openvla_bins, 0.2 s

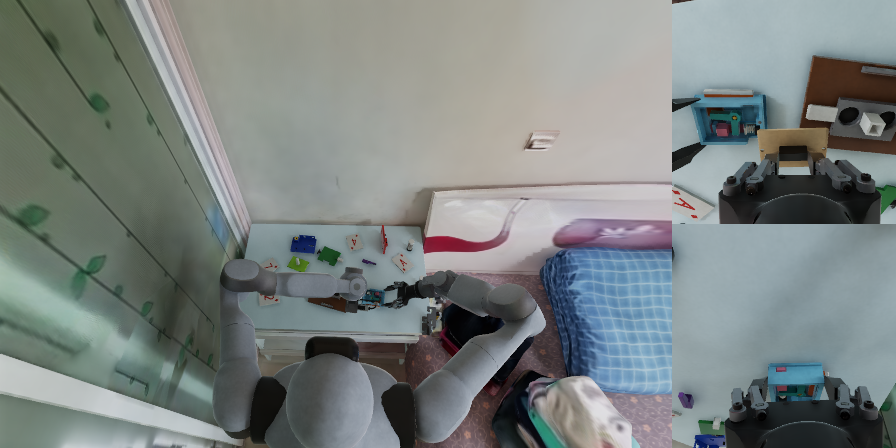R 193 300 1455, -69 31 66, -17 81 -56, 63. L 77 248 1439, 8 17 98, -99 -11 10, 31. Camera 1396, -2 -56 -83

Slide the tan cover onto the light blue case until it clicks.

128 128 128 128 128 128 139 131 135 130 129 128 127 47
